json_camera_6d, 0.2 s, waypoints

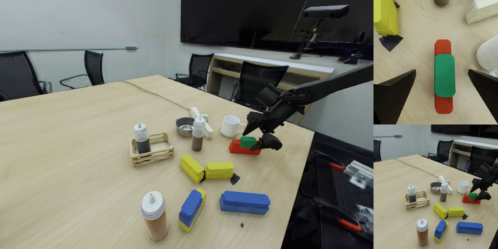R 261 69 543, -49 70 52, 3 -58 82, 86. Camera 421, 4 -82 -57
{"arm": {"position": [0.261, 0.069, 0.543], "rotation": [-0.869, -0.421, -0.261, 0.035, -0.577, 0.816], "gripper": 0.086}}

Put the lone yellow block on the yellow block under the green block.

{"arm": {"position": [0.262, 0.059, 0.536], "rotation": [-0.869, -0.421, -0.261, 0.035, -0.577, 0.816], "gripper": 0.086}}
